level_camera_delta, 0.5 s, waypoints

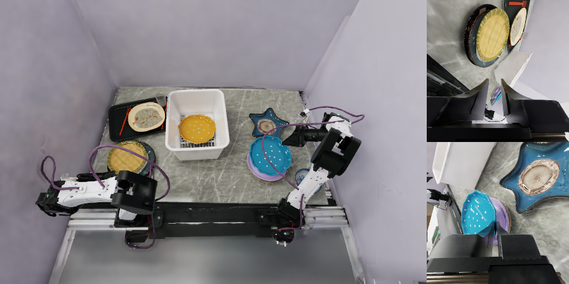R 366 845 505, -82 48 33, 57 56 60, 7. L -385 795 302, 7 62 78, 4 -79 62, 32. Camera 959, 2 86 51, 100 -3 0

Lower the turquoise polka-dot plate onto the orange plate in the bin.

R411374507496534502493 L500500500500500500499
